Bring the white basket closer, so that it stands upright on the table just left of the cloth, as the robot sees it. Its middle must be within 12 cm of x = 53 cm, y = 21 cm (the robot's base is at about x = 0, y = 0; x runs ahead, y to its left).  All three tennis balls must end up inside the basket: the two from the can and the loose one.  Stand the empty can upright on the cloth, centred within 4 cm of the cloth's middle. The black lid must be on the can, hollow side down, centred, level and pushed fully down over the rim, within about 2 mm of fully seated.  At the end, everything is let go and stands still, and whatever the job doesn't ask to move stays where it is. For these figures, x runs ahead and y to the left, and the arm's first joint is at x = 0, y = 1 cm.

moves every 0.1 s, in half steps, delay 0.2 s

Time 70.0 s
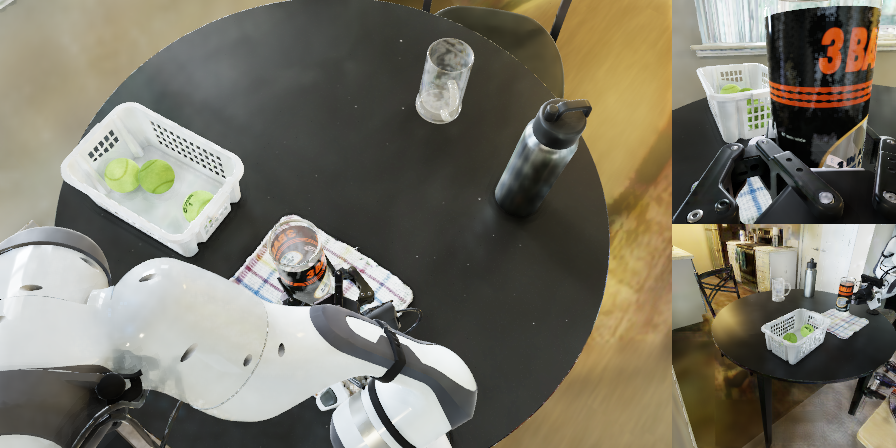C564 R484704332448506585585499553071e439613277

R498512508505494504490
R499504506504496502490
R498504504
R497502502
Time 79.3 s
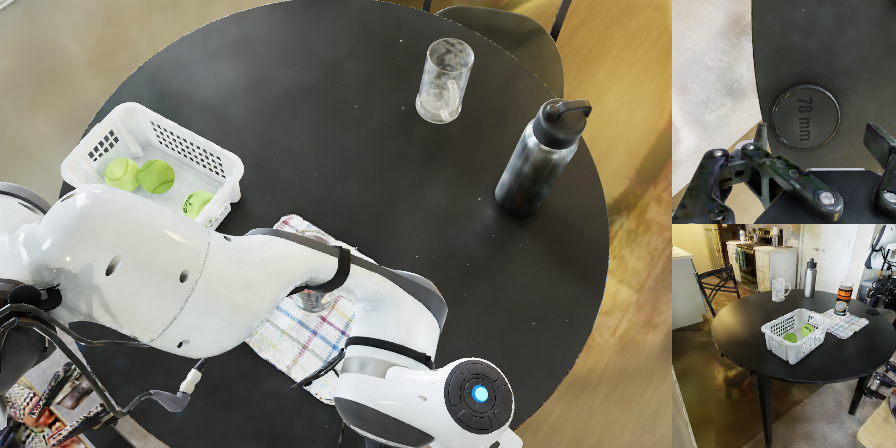C564 R532726272499600500485500599087e428605286

R514508500
R513504501
R510500501
R506498501
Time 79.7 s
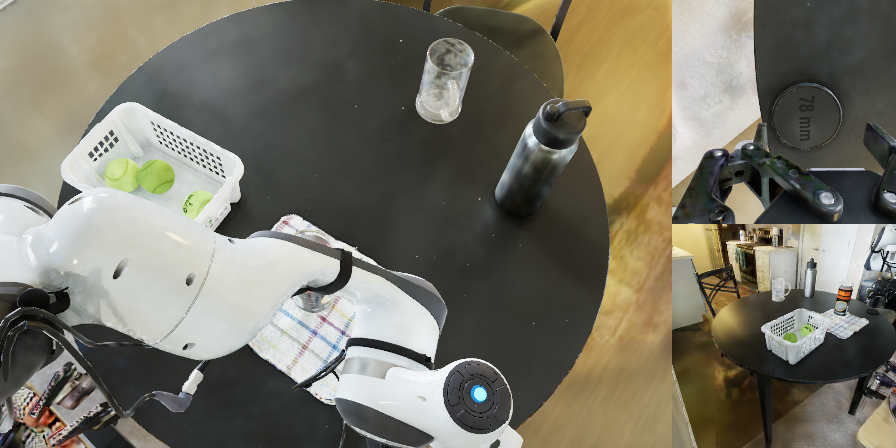C564 R533727272499600500481500598087e429606286

hold
hold
hold
R497500499
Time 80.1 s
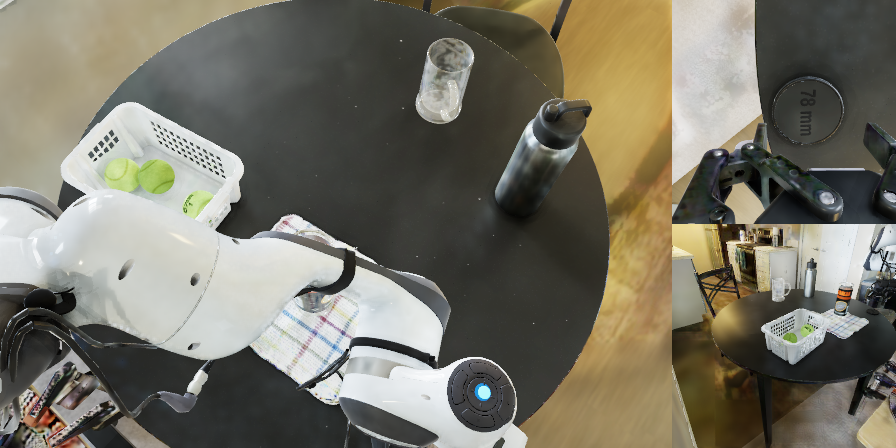C564 R535727272500600500481500598087e429606286

R497500499
R497500499
R496500501
R496500501
R496500501
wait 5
R499510498
R501522497
R499532496
R502538496
R507536496
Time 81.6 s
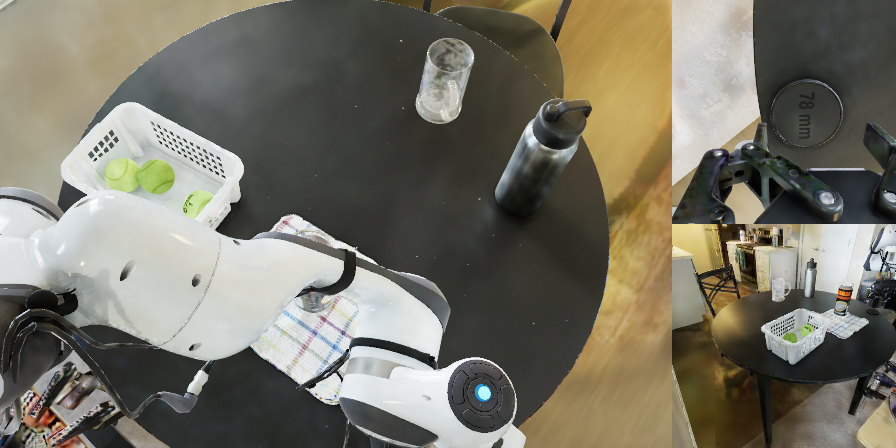C564 R534729272499600500481500598087e430607286

R511532498
R514528500
R516524502501500494500
R517524504501500494500
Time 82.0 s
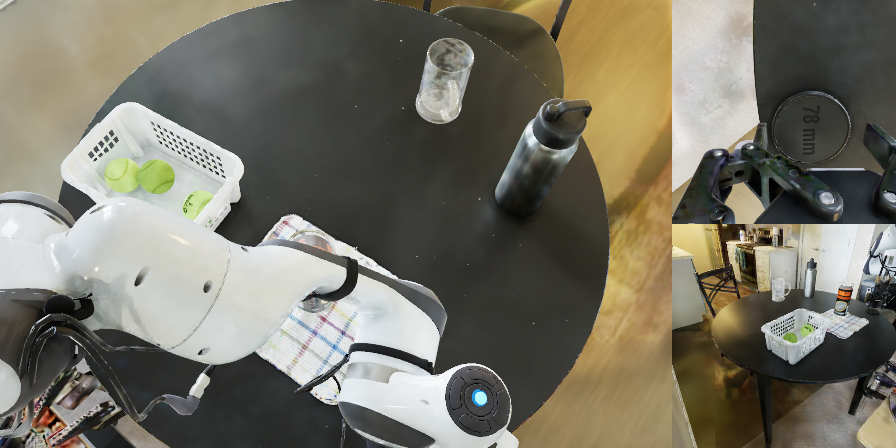C564 R532733271497600499481500598087e431609286

R517524504503502493500
R518524502503502493500
R518526502503502493500
R518520502501500494500
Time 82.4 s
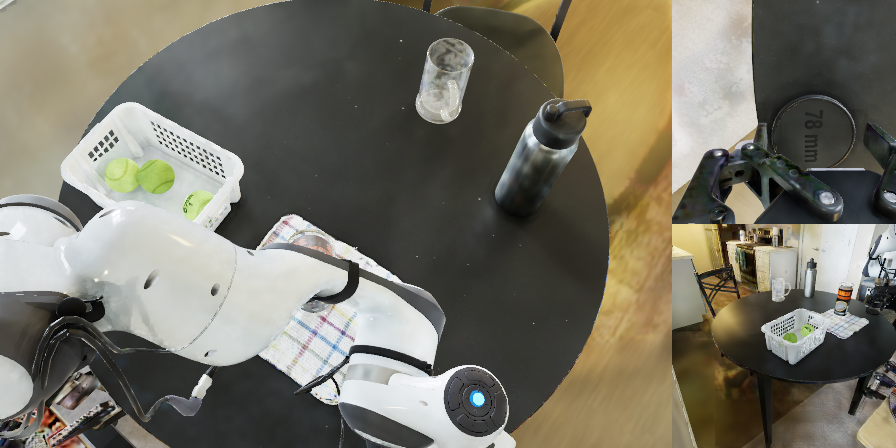C564 R532737271497600499481500598087e432610286

R517514504501500494500
R518508505502500492460
R518504505503500493460
R515504505503500493460
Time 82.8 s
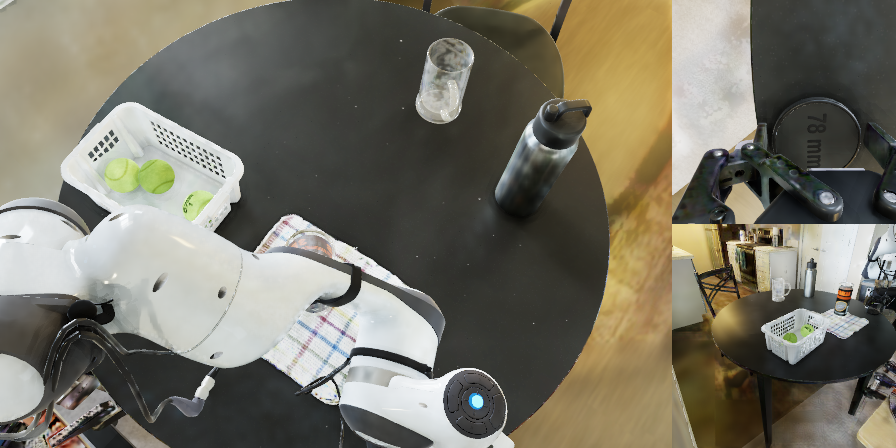C564 R532739271497600499481501598086e433612286

R514504503503500493460
R512504504503500493460
R511504502501500494460
R506504501
